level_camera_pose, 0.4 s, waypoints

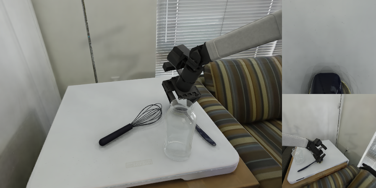R 146 407 575, -17 89 43, 93 -1 37, 69. Camera 431, -1 51 86, 100 3 0
R537602394483589543593499537069

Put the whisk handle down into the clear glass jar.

R536586389480588543595506531069
